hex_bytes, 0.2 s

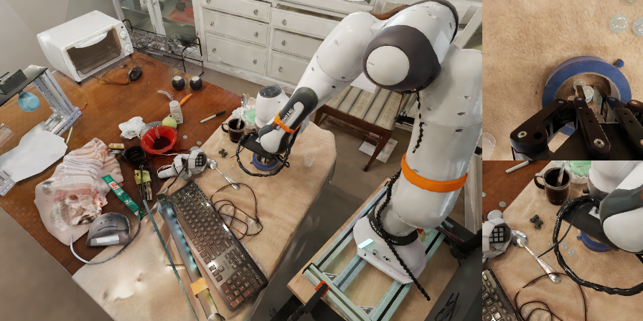R 94 864 666, 2 100 1, -83 1 56, 16. Camera 888, 0 80 61, 100 0 0

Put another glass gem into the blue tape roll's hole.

800800800800800800FEA
